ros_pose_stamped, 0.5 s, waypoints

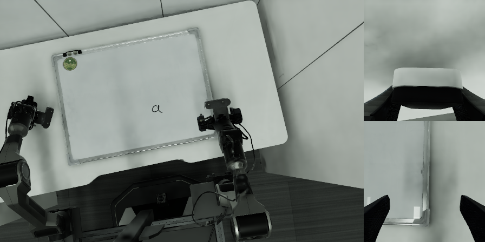R 270 -316 144, 45 1 -89, 3 -100 0, 99. L 409 389 25, 14 35 -93, -92 39 1, 59. Camera 142 -173 1363, 10 -1 -99, -18 -98 0
right_pose: {position: {x: 0.2698, y: -0.3159, z: 0.1438}, orientation: {x: -0.972, y: -0.013, z: -0.233, w: 0.002}}
right_gripper: {position: 0.0990}
left_pose: {position: {x: 0.4094, y: 0.3886, z: 0.0251}, orientation: {x: -0.542, y: 0.818, z: 0.111, w: 0.156}}
left_gripper: {position: 0.0587}

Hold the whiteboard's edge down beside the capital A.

right_pose: {position: {x: 0.2691, y: -0.3161, z: 0.1448}, orientation: {x: -0.972, y: -0.013, z: -0.233, w: 0.003}}
right_gripper: {position: 0.1001}
left_pose: {position: {x: 0.4075, y: 0.3890, z: 0.0251}, orientation: {x: -0.545, y: 0.817, z: 0.116, w: 0.151}}
left_gripper: {position: 0.0986}
